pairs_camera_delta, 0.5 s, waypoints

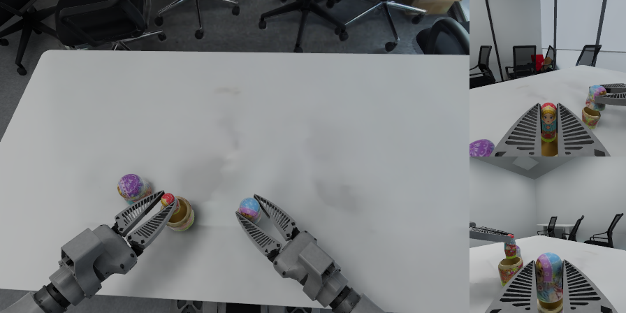R 34 118 637, -67 -60 44, 73 -62 28, 49. L -153 100 618, 62 -57 55, 78 55 -30, 29. Camera 745, -3 -44 -90

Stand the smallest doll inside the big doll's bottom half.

R: position x=-3 y=+1 z=+13 rotation rx=+0.2 ry=+0.2 rz=+0.0 grip=-7 | L: rotation rx=+0.1 ry=+0.1 rz=+0.0 grip=-8
